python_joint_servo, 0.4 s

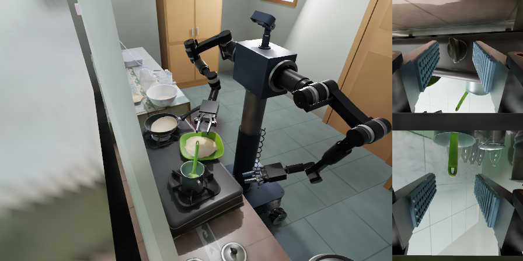R joints -21 79 -95 -1 33 -106, 454 203 379, 59 78 -22, -80 61 1, 44. L joints 97 19 -92 105 78 23, 250 347 94, 92 -32 -22, 33 95 1, 39. Camera 835 1037 1057, -31 -74 -59, -92 38 0
right.servo_j([-0.372, 1.383, -1.656, -0.010, 0.581, -1.849])
right.gripper.move(0.044)
left.servo_j([1.693, 0.334, -1.607, 1.837, 1.358, 0.408])
left.gripper.move(0.039)

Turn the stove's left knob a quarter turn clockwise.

right.gripper.move(0.046)
left.servo_j([1.731, 0.457, -1.552, 1.802, 1.448, 0.341])
left.gripper.move(0.041)
